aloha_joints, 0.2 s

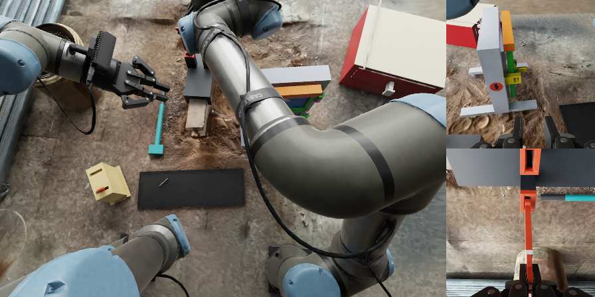R joints -63 -122 -73 -52 125 125, 680 129 263, 0 64 -77, -100 0 0, 6. L joints -60 -85 -105 -114 46 133, 441 138 314, -1 -81 -58, -100 0 1, 24. Camera 159 -57 831, 27 6 -96, 8 -100 -4
[-1.043, -1.476, -1.825, -1.992, 0.802, 2.328, 0.27, -1.095, -2.127, -1.283, -0.901, 2.187, 2.184, 0.07]

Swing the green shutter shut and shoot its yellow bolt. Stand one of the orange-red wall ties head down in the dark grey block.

[-1.043, -1.476, -1.825, -1.992, 0.802, 2.328, 0.28, -1.096, -2.133, -1.301, -0.876, 2.188, 2.185, 0.00]
